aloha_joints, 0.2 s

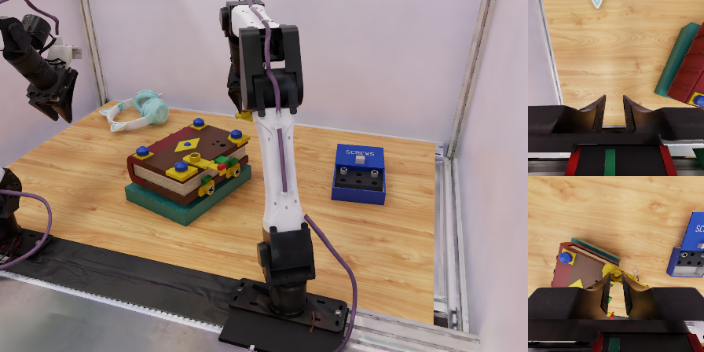R joints 30 117 118 -62 8 19, 417 -85 191, 48 10 -87, 15 -99 -3, 23. L joints 6 63 59 -50 4 5, 263 324 181, 57 -1 -82, -1 -100 0, 35. Camera -556 -440 623, 81 26 -52, 30 -95 0
[0.106, 1.105, 1.034, -0.880, 0.063, 0.094, 0.39, 0.522, 2.041, 2.055, -1.083, 0.147, 0.333, 0.25]

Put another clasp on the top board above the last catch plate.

[0.106, 1.105, 1.034, -0.880, 0.063, 0.094, 0.40, 0.621, 1.914, 1.984, -1.124, 0.198, 0.381, 0.00]
